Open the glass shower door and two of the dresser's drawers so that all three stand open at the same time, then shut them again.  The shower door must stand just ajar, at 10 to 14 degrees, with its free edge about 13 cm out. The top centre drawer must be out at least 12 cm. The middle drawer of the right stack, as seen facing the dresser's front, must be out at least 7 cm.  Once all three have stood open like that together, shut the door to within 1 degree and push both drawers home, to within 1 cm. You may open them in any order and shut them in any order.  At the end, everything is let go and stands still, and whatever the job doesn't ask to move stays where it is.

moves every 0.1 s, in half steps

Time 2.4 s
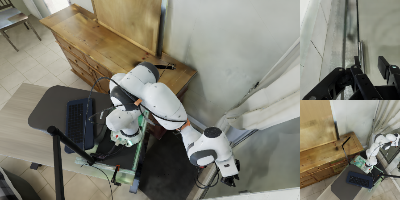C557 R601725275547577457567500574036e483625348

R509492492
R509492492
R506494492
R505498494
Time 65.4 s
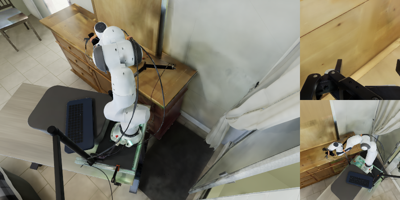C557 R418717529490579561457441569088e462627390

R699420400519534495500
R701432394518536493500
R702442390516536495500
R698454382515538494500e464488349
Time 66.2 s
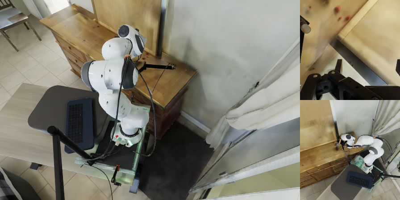C557 R487700507526571565478438576088e457622358

R672502364504538488500
R650510370503536487500e431518439
R629516377500532487500e431518455
R593518395500526490500
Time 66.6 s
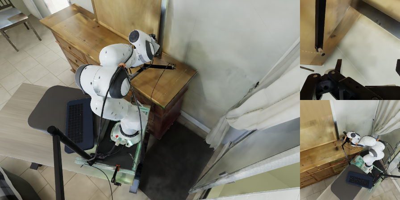C557 R516700491543570557489441580088e451623352

R568520411499520492500
R535518434501514496500
R513516450501510496500
R491512468502504497500
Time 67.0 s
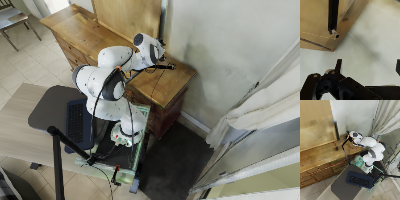C557 R526702482550569552493443582088e447624351

R480510477
R473510482
R471510485
R473510487
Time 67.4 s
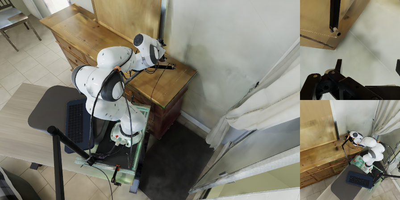C557 R527702481551569552493444582088e446624351

R473510487
R476508489506502502500
R480504493506502502500
R487502497
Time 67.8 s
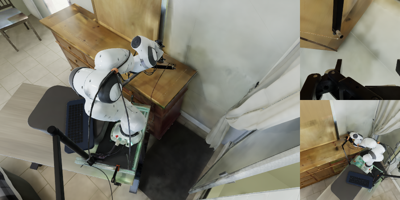C557 R524703480551568552493443582088e444625349

R493500502
R496500505
R501500506
R501500506
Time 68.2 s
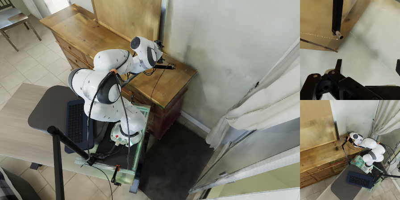C557 R523703479551568553494442581088e444625349

R501500506
R501500506
R501500506
R501500506
R501500506
R501500506
R512504497497500500500
R523508490496504499500
R552520464490510497500
R581530441485514493500
R619544400474524491500
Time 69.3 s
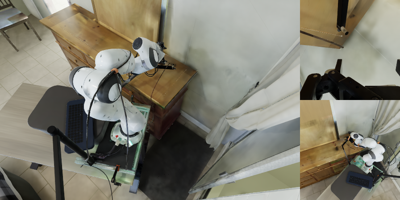C557 R530705476553569548497445583088e444625351

R644558368468530489500
R653566340463534489500
R653572322460534492500
R642574311461536495500
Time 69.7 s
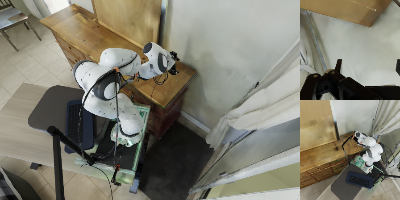C557 R552714454563573527509459591088e444624356

R634574305460534497500
R621574295462534501500
R610574290463534502500
R597572284468534506500e536494548
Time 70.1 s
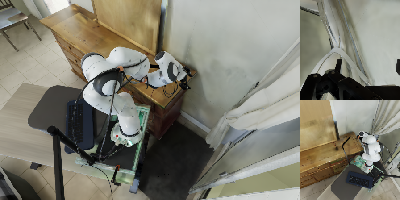C557 R571725425565576502525475594088e448623363

R585572280470534507500e547494544
R570572277473534509500
R558572275474532511500
R544572274479534511500
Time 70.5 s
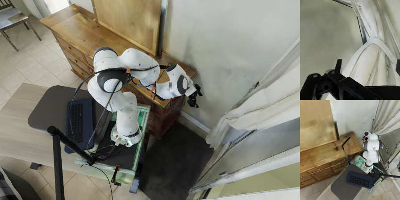C557 R582735392561577482541489590088e457622367

R538568272482534514500
R532566270486532512500
R528562269489532512500
R523560269492530511500
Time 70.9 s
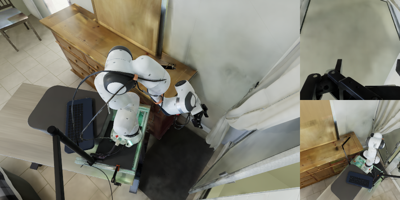C557 R586745357552579467556498583088e467622365

R519560271494528511500
R518554282497524508500
R518552292498522506500
R523544319500516503500
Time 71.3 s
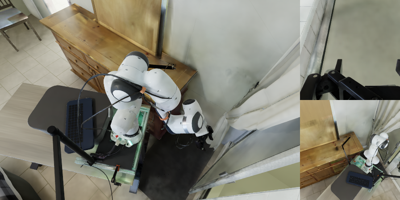C557 R587752323543579457567504574088e479623357

R529536341502512501500
R539526376503508500500
R546518400
R550510428504500495500
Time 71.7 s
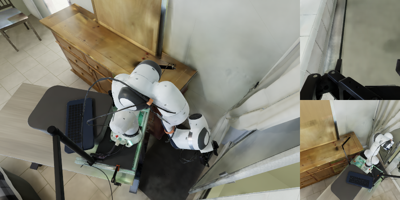C557 R591755304540580455571504570088e489626349

R550504445
R542502454
R539500459
R537500458501496496500
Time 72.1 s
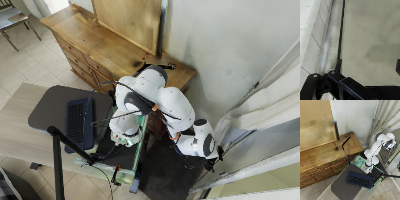C557 R596756298542579455571502570088e494628346

R538498454
R542498444
R546498440501498496500
R553500437
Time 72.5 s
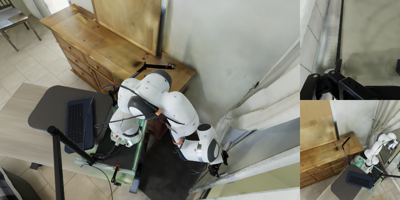C557 R601756292543578455571501570088e498631342

R557502435501496496500
R500500500500500500500
R500500500
R486502515
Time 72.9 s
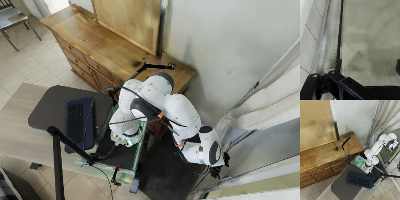C557 R603757290543578456571500570088e500632341

R489496512
R491492508
R491492506
R491492506
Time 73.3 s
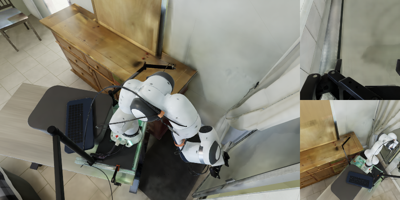C557 R603757290543579456571500570088e500632341

R491492506
R491492506
R491492506
R492490504
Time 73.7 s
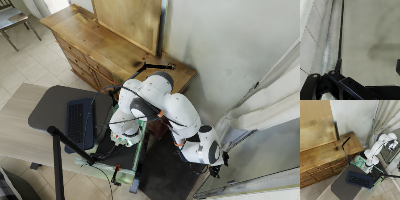C557 R602757291543579456571500570088e500632342

R494492501
R497494500
hold
hold
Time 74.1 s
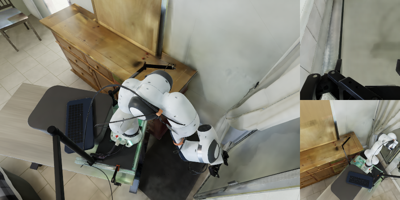C557 R602756291544578456571500570088e498631342

R501502496
R501502496
R507500488
R515498481498498499500
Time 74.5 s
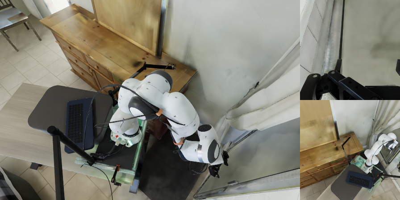C557 R602756291543578455571501570088e498631342

R522496474
R530494465
R535496461498496496500
R538500461
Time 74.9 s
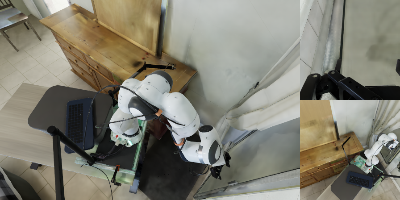C557 R603754288544577454571501570088e498631342

R539508462
R541512463
R541514463
R542514464502496497500
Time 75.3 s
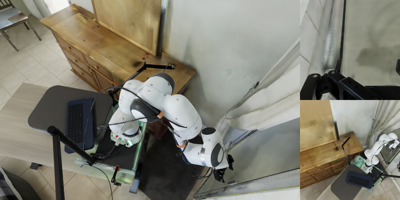C557 R606753284544576453571502570088e500632340

R545514464502496497500
R545514464502494497500
R545514464502494497500
R545516464504496495500
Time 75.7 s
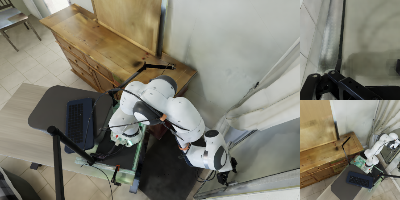C557 R610753280545576452571502570088e503634338

R545516467504496495500
R548512464502496494500
R548512464502496494500
R545512467502496494500
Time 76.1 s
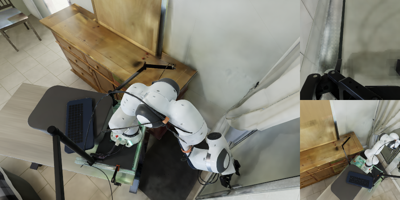C557 R614753277546574451571502570088e505636337

R541512469501496496500
R538512474501496496500
R530512480
R525514484
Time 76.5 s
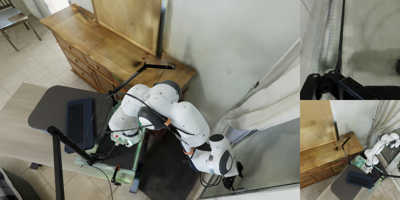C557 R617753275546573451572502570088e507638335

R520514487
R516514489
R516514489
R516514489
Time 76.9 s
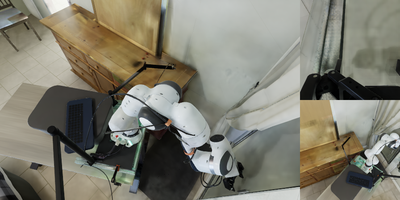C557 R618753274547573451571502570088e508638335

R513512493
R509510494
R507506498
hold
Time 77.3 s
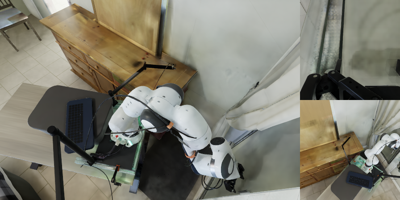C557 R619755273548574452570501571088e509640333

R502496501
R499496502
R498496503
R496496502
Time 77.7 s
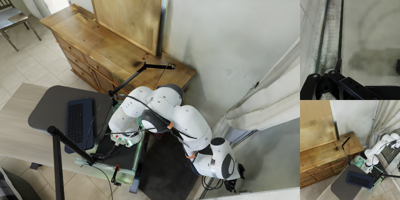C557 R619755273548574452570500571088e510640333

R496496502
R496496502
R496496502
R496496502
R496496502
R492498507
R486498512
R477498520
R465500529500500503500
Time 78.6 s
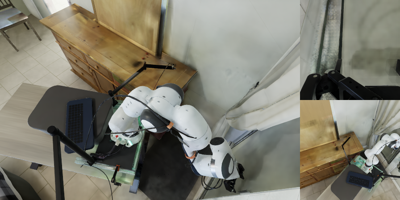C557 R618755273548573452570500571088e509640334

R454500540
R444498550502500504500
R431496561
R422494569502502504500
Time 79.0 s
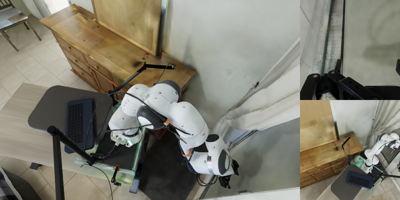C557 R612756279548575454569500572088e506637336

R419494569
R420492565502502504500
R434492550
R448492536
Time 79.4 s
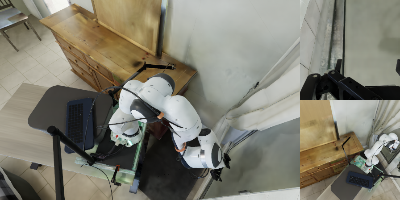C557 R604756287547577456569499572088e500632340

R466492522
R479494511
R488496506
R493496502494502501500
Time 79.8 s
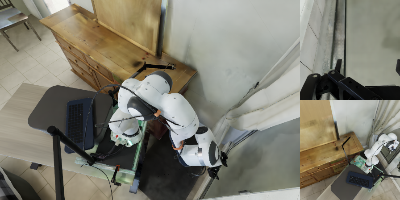C557 R600755289547577457569499572088e498631341

R494498501494502501500
R494496501494502501500
R496496502
R498496503
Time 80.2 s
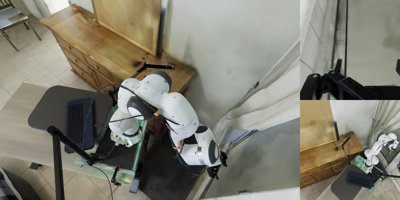C557 R600755289546577455570500572088e497630342

hold
hold
hold
hold
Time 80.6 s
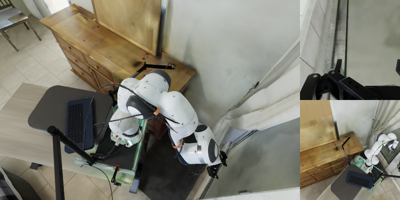C557 R599755290546576454570501572088e497630343

hold
hold
hold
hold
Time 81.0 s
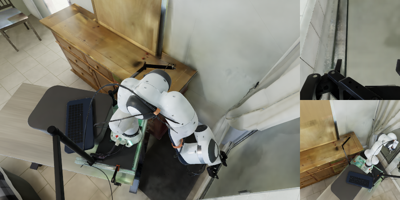C557 R599755290546576454570501572088e497630343

hold
hold
hold
hold
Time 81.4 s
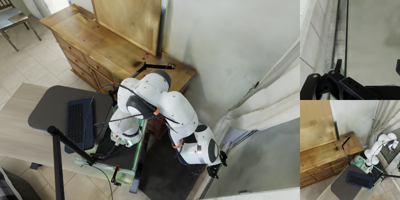C557 R599755290546576454570501572088e497630343

hold
hold
hold
hold
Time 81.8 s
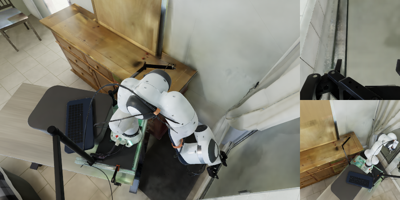C557 R599755290546576454570501572088e497630343

done
